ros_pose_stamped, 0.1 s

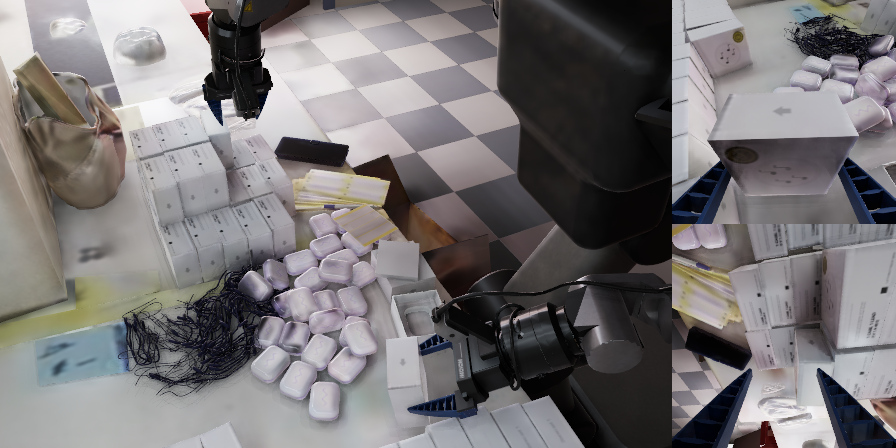R 438 -429 222, 1 -22 -97, 100 1 0, 65. L 306 162 88, 79 -29 -54, -35 -94 0, 87. Camera 583 626 871, -23 -71 -67, -95 31 0
right_pose: {position: {x: 0.4382, y: -0.4294, z: 0.2215}, orientation: {x: 0.698, y: 0.707, z: -0.077, w: 0.082}}
right_gripper: {position: 0.0654}
left_pose: {position: {x: 0.3064, y: 0.1618, z: 0.0883}, orientation: {x: 0.863, y: -0.158, z: 0.472, w: 0.084}}
left_gripper: {position: 0.0874}

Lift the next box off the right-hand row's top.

right_pose: {position: {x: 0.4389, y: -0.4308, z: 0.2165}, orientation: {x: 0.698, y: 0.707, z: -0.078, w: 0.082}}
right_gripper: {position: 0.0658}
left_pose: {position: {x: 0.3081, y: 0.1607, z: 0.0850}, orientation: {x: 0.866, y: -0.154, z: 0.469, w: 0.083}}
left_gripper: {position: 0.0834}
